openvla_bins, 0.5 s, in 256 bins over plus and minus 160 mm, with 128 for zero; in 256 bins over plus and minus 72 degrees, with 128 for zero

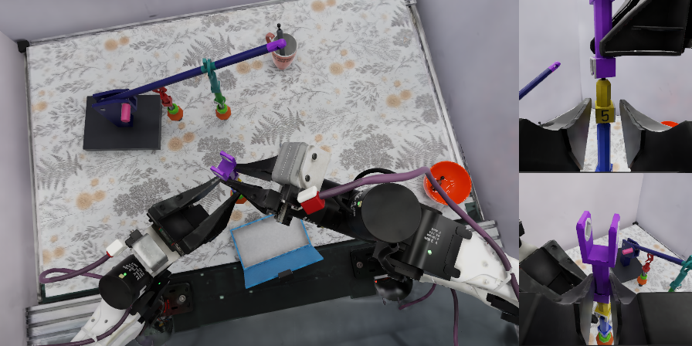R -39 2 452, -94 -33 4, 33 -93 17, 15. L -51 22 513, 63 -65 -42, 66 74 -14, 31. Camera 883, 0 -18 -98

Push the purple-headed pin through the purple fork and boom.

133 119 142 131 123 112 0 120 129 162 116 123 119 111
